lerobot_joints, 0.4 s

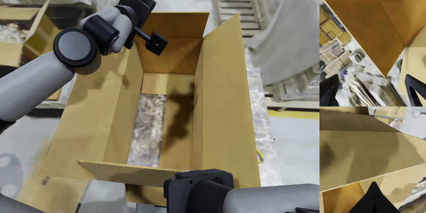R joints 34 111 119 -139 63 -32 -76, 196 -10 424, 16 50 -85, -17 86 47, 0. L joints 43 149 93 -102 14 16 -49, 614 100 428, 82 -9 -57, -42 59 -69, 89. Camera 212 -12 729, 40 9 -91, 7 -99 -7
{"right_j1.pos": 33.8, "right_j2.pos": 110.6, "right_j3.pos": 118.7, "right_j4.pos": -139.0, "right_j5.pos": 62.6, "right_j6.pos": -32.4, "right_j7.pos": -75.7, "right_grip.pos": 0, "left_j1.pos": 43.2, "left_j2.pos": 149.1, "left_j3.pos": 92.6, "left_j4.pos": -102.1, "left_j5.pos": 14.4, "left_j6.pos": 15.7, "left_j7.pos": -48.8, "left_grip.pos": 99}

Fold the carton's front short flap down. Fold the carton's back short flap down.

{"right_j1.pos": 32.3, "right_j2.pos": 116.6, "right_j3.pos": 116.4, "right_j4.pos": -142.9, "right_j5.pos": 58.8, "right_j6.pos": -30.0, "right_j7.pos": -65.9, "right_grip.pos": 0, "left_j1.pos": 45.9, "left_j2.pos": 162.1, "left_j3.pos": 86.4, "left_j4.pos": -87.3, "left_j5.pos": 21.3, "left_j6.pos": 15.1, "left_j7.pos": -40.2, "left_grip.pos": 99}
